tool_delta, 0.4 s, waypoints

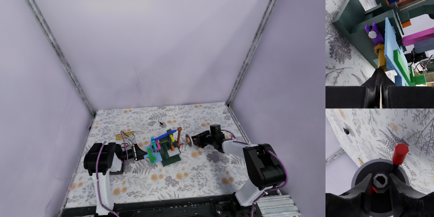R 181 812 504, -48 65 59, 23 74 -63, 26. L -102 824 404, 95 4 32, 17 -90 -39, 0. Camera 879, -1 72 70, 100 2 0

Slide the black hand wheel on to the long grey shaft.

R492506505499500500474 L500500500500500500500
